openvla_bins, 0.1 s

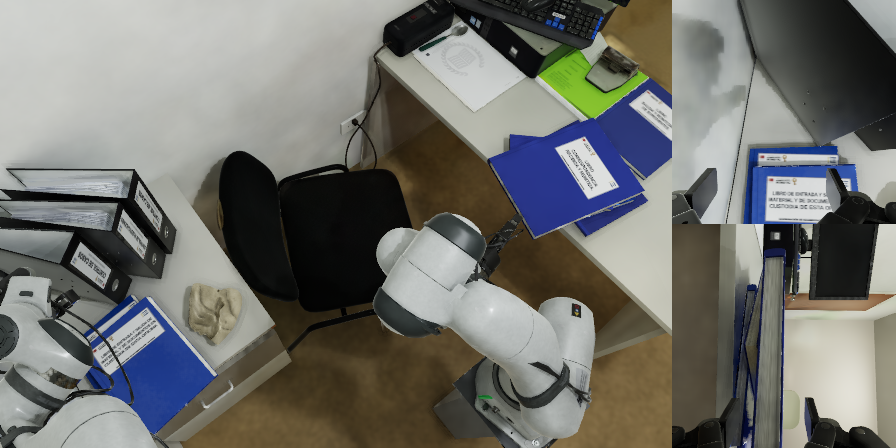R 470 -3 1401, 67 -69 29, -1 -39 -92, 57. L -600 195 1116, -28 8 96, 74 -62 27, 89. Camera 1358, 0 -39 -92

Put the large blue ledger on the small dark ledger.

121 127 119 128 128 128 163 128 128 128 128 128 128 254
